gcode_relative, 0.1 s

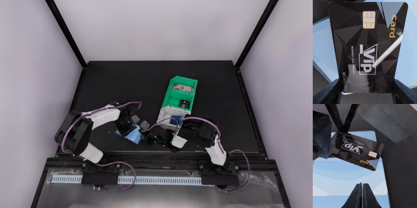R 192 111 29, 43 80 -42, 88 -48 0, 0. L 194 209 31, -1 8 -100, -76 -65 -5, 53. Camera -182 -3 965, 51 3 -86, 2 -100 -2

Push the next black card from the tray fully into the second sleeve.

T2 G91 G1 X0.0 Y0.0 Z0.0 A-0.2 B-0.3 C0.0 S64.3
